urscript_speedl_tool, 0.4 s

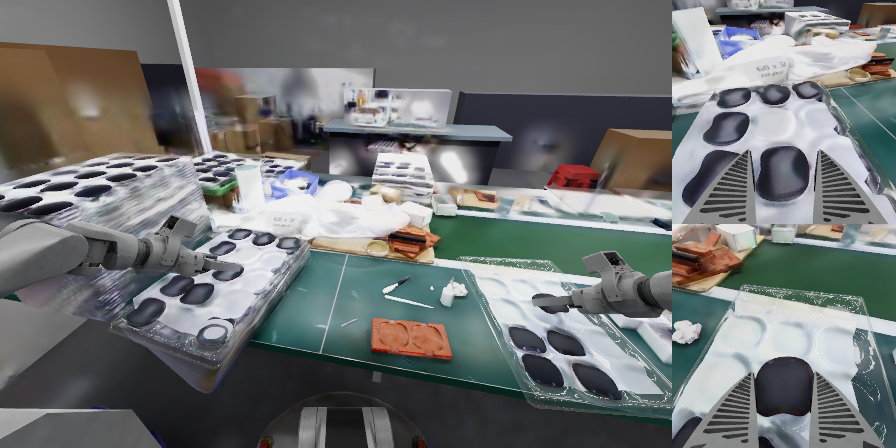R 594 556 540, -6 76 64, 100 0 9, 74. L -318 487 620, 36 64 68, 89 -1 -46, 83. Base. Camera 613, 0 50 87, 100 0 0

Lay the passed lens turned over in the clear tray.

speedl(in_tool([-0.031, 0.005, 0.031, -0.01, -0.04, 0.00]), a=5) # right
rq_move(124) # right
speedl(in_tool([-0.036, 0.012, 0.028, -0.01, -0.01, 0.03]), a=5) # left
rq_move(77) # left
set_base([0.000, 0.000, 0.000])
